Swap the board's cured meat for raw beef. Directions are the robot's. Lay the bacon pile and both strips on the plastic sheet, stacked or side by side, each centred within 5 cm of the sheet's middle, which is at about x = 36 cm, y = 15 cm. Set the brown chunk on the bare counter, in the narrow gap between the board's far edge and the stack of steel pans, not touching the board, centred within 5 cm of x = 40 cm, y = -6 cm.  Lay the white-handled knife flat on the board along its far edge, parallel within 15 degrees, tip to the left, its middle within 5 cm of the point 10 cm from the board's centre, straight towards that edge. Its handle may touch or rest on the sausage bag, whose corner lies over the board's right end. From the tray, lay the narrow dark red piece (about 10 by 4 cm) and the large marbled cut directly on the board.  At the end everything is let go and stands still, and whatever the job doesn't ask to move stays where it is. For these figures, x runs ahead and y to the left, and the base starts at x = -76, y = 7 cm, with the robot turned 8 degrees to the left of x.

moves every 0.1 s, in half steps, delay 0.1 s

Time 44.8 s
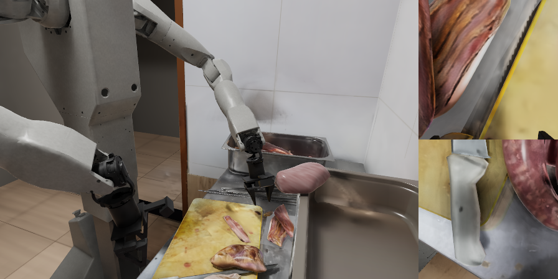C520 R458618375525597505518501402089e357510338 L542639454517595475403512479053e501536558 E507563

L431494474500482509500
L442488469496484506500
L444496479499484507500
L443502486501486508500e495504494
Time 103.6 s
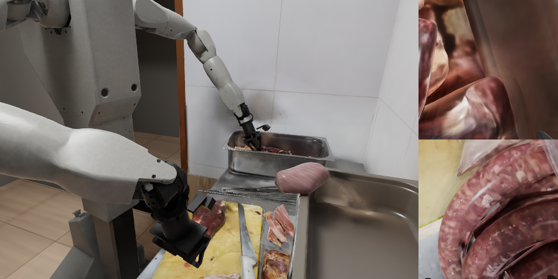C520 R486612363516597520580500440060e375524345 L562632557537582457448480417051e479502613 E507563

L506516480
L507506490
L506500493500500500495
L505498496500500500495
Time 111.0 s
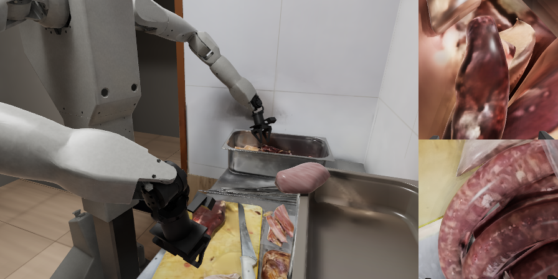C520 R486612363516597520580500440060e375524345 L573626580521585452416491446053e482506610 E507563

L518538468
L507530462
L505526472
L510516493
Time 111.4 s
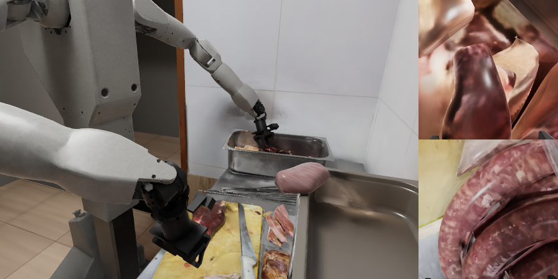C520 R486612363516597520580500440060e375524345 L575634574521584451415490448053e483514605 E507563

L508506490
L504500494500500500495
L502498499500500500495
L502498499500500500490
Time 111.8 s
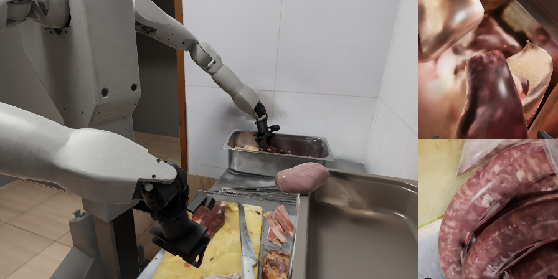C520 R486612363516597520580500440060e375524345 L577634573521584451415491448049e483516604 E507563

L502498499500500500490
L501498497500500500490
L501498497500500500490
L499498498500500500490
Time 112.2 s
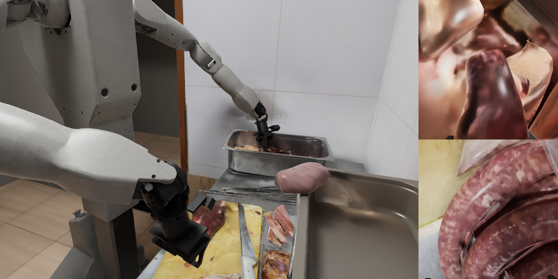C520 R486612363516597520580500440060e375524345 L577635573521584451415491448033e483516603 E507563

L500498500500500500490
L500498500500500500490
L499498498500500500495
L500498500500500500495
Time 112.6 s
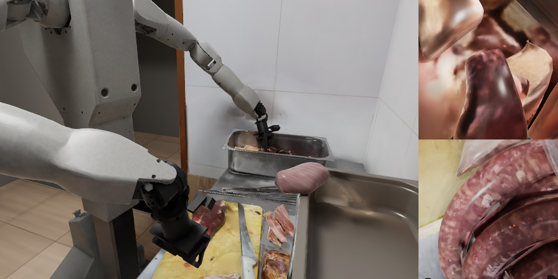C520 R486612363516597520580500440060e375524345 L577635573521584451415491448032e483516604 E507563

L500482500500500500495
L500466500500500500505
L498442501
L502424510
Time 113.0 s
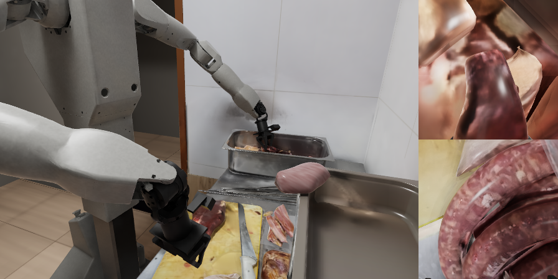C520 R486612363516597520580500440060e375524345 L575631571520584450415490448032e483511606 E507563

L507412515
L508410512
L507440506
L504474505
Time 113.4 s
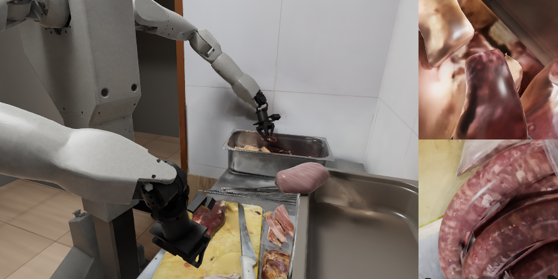C520 R486612363516597520580500440060e375524345 L576616573521585451415491448032e483501611 E507563

L501496502
hold
hold
L501494502
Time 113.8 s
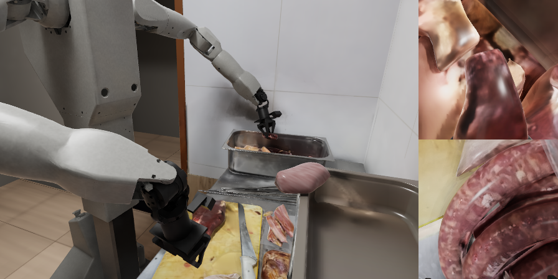C520 R486612363516597520580500440060e375524345 L576616573521584451415491448032e483499612 E507563

L503494501
L501494502
L501496502
L501496502
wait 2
L492498482500502500500
L481498463500504500500
L469498442498508501500
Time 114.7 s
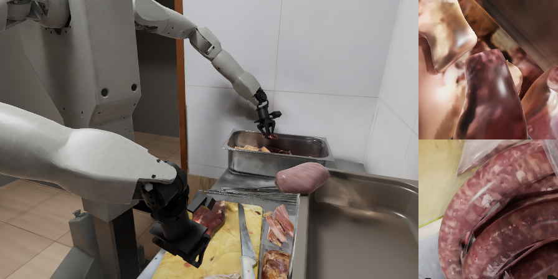C520 R486612363516597520580500440060e375524345 L575616570521584451415491448032e483498612 E507563

L463498433498510501500
L470500448500508500500
L470498448500508500500
L467498442502510499500
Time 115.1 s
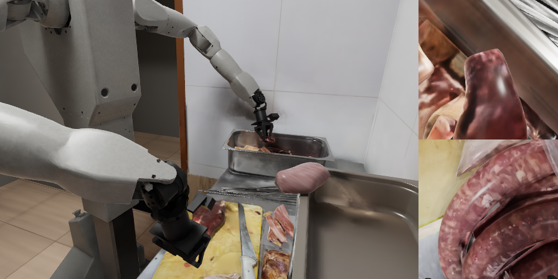C520 R486612363516597520580500440060e375524345 L569616558519584449412491453032e483497613 E507563

L462496436501512502500
L476498456499508503500
L478500457500506500500
L475498445501508497500
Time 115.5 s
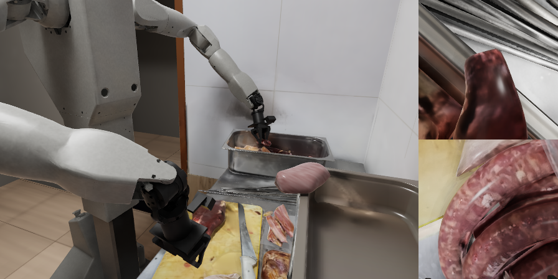C520 R486612363516597520580500440060e375524345 L564617550515584449410490457032e483497613 E507563

L462494427500510500500
L475496450498508501500
L478498453500508500500
L475500445499508498500
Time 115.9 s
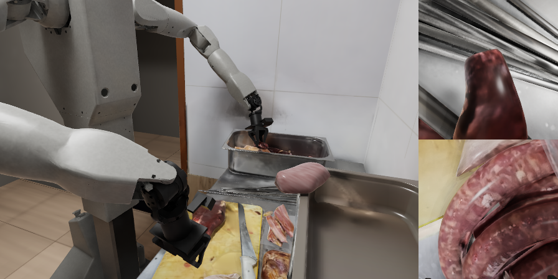C520 R486612363516597520580500440060e375524345 L558617539513585448408490462032e483498612 E507563

L466498425497510499500
L476496447498508501500
L478500446498508501500
L474504439500510500500
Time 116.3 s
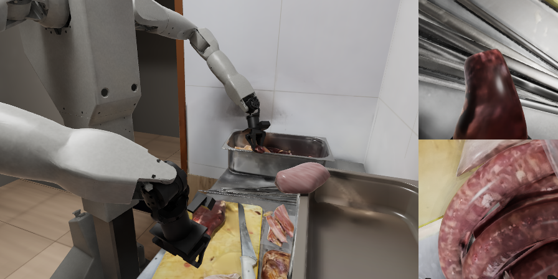C520 R486612363516597520580500440060e375524345 L552617529509584447406490467032e484501611 E507563

L472504429499510498500
L478500442497508499500e509512487
L476504443498508501500e510516484
L482504438499510498500
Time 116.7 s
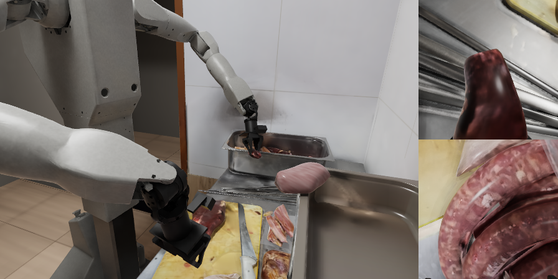C520 R486612363516597520580500440060e375524345 L545620519505585448405488473032e485505608 E507563

L487500423498512496500
L489498441497508499500
L480504441496508502500
L476510438497510499500
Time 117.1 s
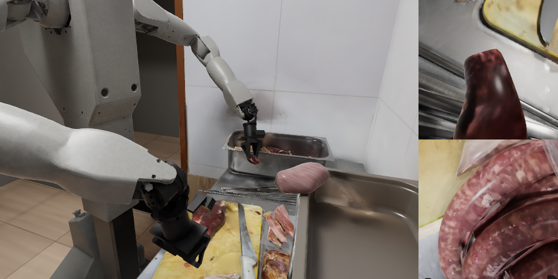C520 R486612363516597520580500440060e375524345 L543621508503584447403490478032e486511605 E507563

L476512428499512498500
L481506445498508501500
L479506439498510501500
L478510437499512498500
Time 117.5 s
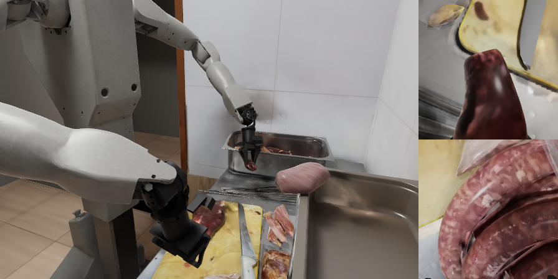C520 R486612363516597520580500440060e375524345 L539623498500585447402490484032e487517600 E507563

L477512427499512498500
L482506442497508499500
L480506443498508501500
L480510441500510500500
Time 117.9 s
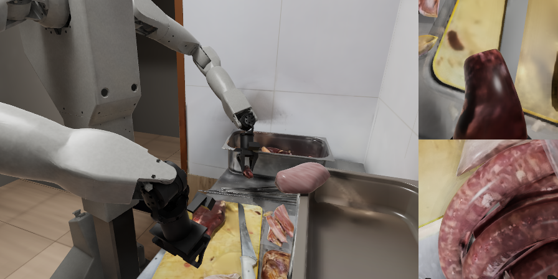C520 R485612363516597520580500440060e375524345 L535626487497584447401490491032e488523595 E507563

L478512429499512498500e518528457
L485504443497508499500e515518467
L484500441497510499500
L490502434497510499500
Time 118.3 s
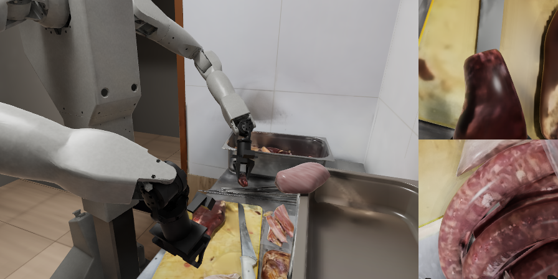C520 R485612363516597520580500440060e375524345 L529629477492585447401490497032e490528588 E507563

L484510426499512498500
L484504441497508499500
L475504441498510501500
L477510440500510500500
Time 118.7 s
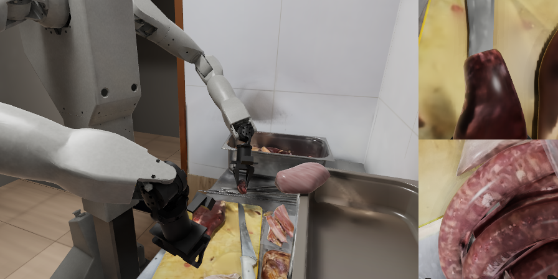C520 R485612363516597520580500440060e375524345 L526631466489584447401490504032e492533581 E507563

L478512429499512498500
L482502442497508499500
L481502440498508501500
L479510439500510500500
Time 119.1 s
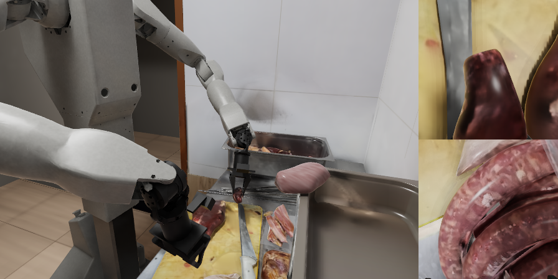C520 R485612363516597520580500440060e375524345 L522634456486584448401490510032e492538573 E507563

L478514429499512498500
L481502440497510499500
L479500439496510502500e514510454
L480506437498510501500
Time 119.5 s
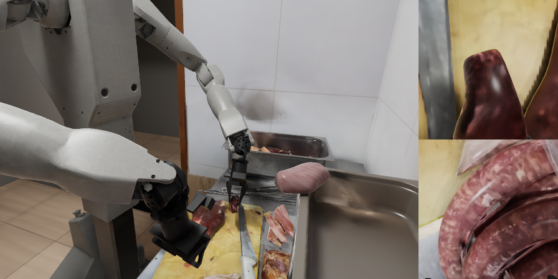C520 R485612363516597520580500440060e375524345 L517637446482584449402489516032e494542564 E507563

L484510426499512498500
L486500440497508499500
L482508442497508499500
L480530447497508499500
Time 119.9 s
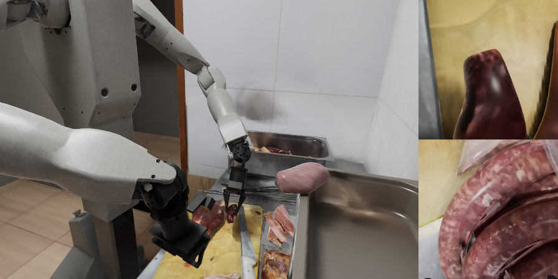C520 R485612363516597520580500440060e375524345 L514639436480584450403490522032e495545555 E507563

L484540450499508498500
L485536463498506501500
L489528472
L499526487
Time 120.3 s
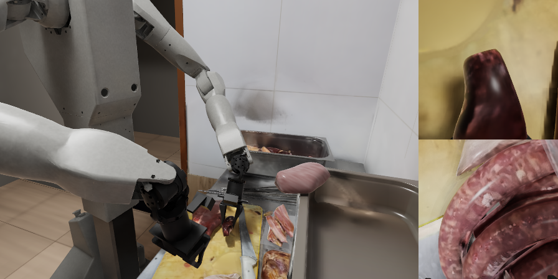C520 R485612363516597520580500440060e375524345 L511648430478584451404489525032e493548547 E507563

L503524497
L499518498
L497512495
L497512493
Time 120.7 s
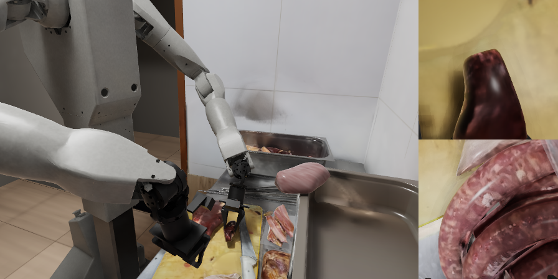C520 R485612363516597520580500440060e375524345 L514652431479585451403490524032e493549545 E507563

L494512492
L493512494
L496510495
L496508495
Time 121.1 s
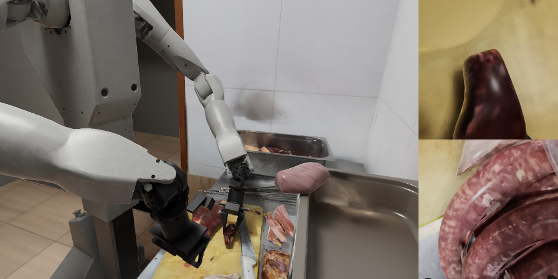C520 R485612363516597520580500440060e375524345 L514655430479584451404490524032e492550543 E507563

L497504493
L496502495499502498515
L497502497501502497515
L497500497500502500510
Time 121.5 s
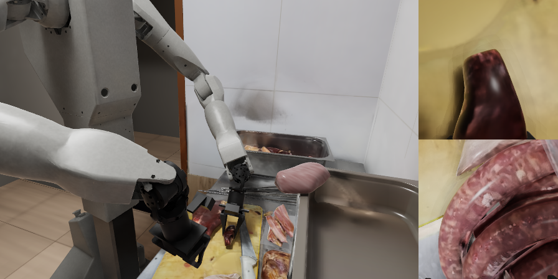C520 R485612363516597520580500440060e375524345 L514655430479584451404490525044e491551542 E507563

L497500497
L498498496
L498498496
hold
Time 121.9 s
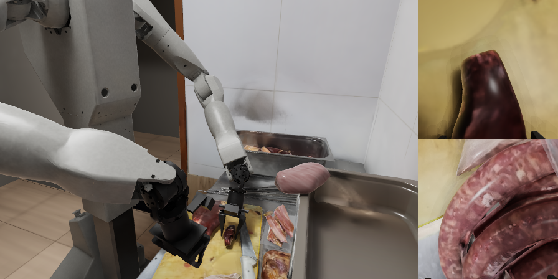C520 R485612363516597520580500440060e375524345 L513655430479584451404490525045e491551542 E507563

hold
hold
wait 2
L505480511
L507464521
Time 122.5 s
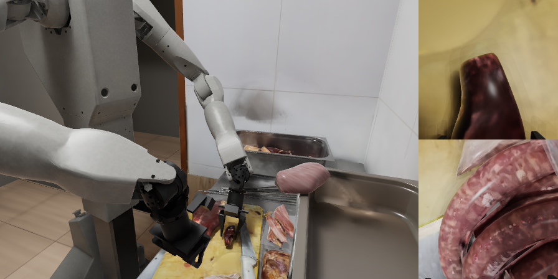C520 R485612363516597520580500440060e375524345 L513655429478584450404490526045e492550544 E507563

L513444534
L524438546
L525422550
L522412552
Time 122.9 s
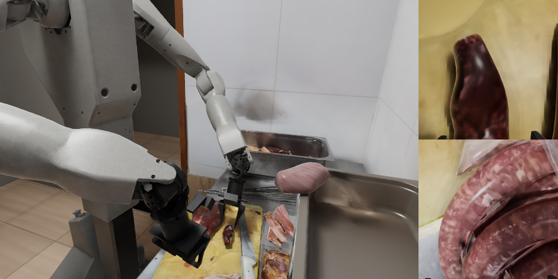C520 R485612363516597520580500440060e375524345 L514645437478584451404490526045e494545553 E507563

L512410554
L507414554
L503428549
L501436541
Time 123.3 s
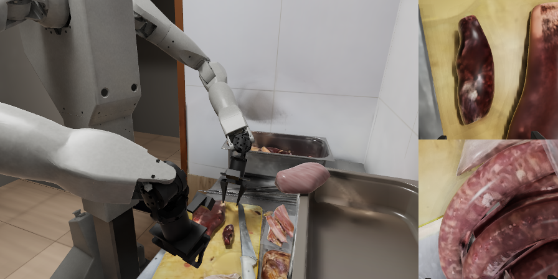C520 R485612363516597520580500440060e375524345 L515629446478584451404491526045e497537566 E507563

L503462525e512466530
L502482510e509480511
L503490497
L501494497
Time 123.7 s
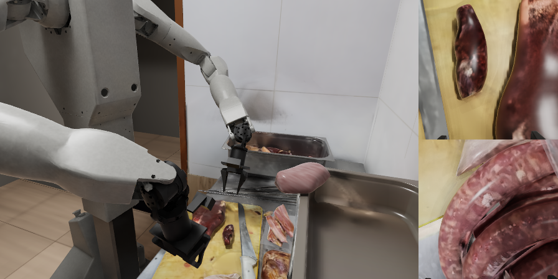C520 R485612363516597520580500440060e375524345 L516624450478585451404490526045e499532571 E507563

L499496498
L500496500
L499496498
L499496498
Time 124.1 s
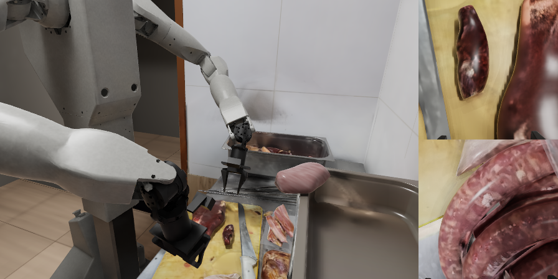C520 R485612363516597520580500440060e375524345 L516624449478584451404490526045e499532571 E507563

hold
hold
hold
hold
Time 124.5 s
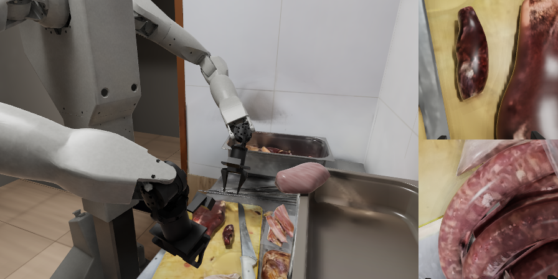C520 R485612363516597520580500440060e375524345 L516624449478584451404490526045e499532571 E507563

hold
hold
hold
hold
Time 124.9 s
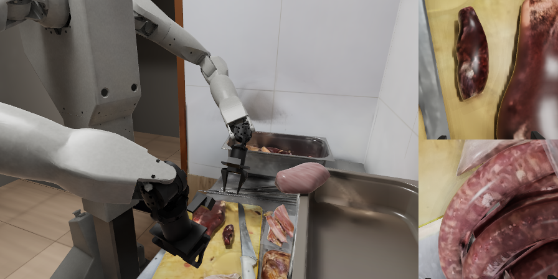C520 R485612363516597520580500440060e375524345 L516624449478584451404490526045e499532571 E507563

done
